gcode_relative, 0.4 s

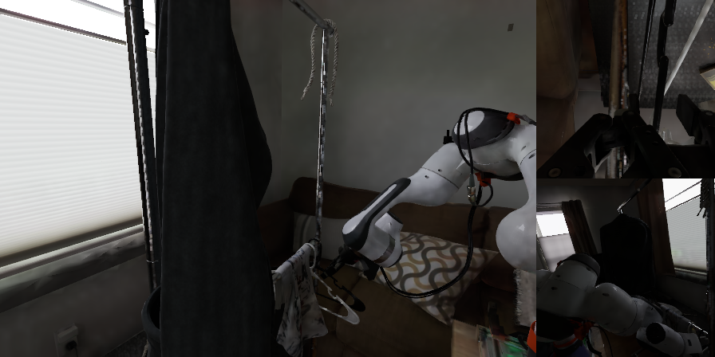R 554 -274 298, 62 3 -78, -5 100 1, 38. Camera 192 588 838, 59 -79 -19, -80 -60 0

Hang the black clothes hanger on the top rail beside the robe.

G91 G1 X-0.1 Y-0.2 Z-0.3
